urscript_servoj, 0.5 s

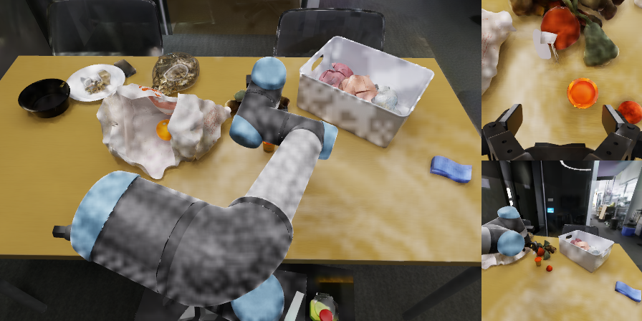R joints -194 -102 123 -131 -81 -24, 485 54 140, 36 7 -93, 19 -98 0, 85. Camera -214 -2 852, 61 10 -78, 16 -99 -1
servoj([-3.3929, -1.7724, 2.1450, -2.2853, -1.4134, -0.4172])
rq_move(1)

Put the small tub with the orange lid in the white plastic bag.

servoj([-3.5074, -1.7620, 2.2185, -2.3449, -1.3469, -0.5933])
rq_move(0)
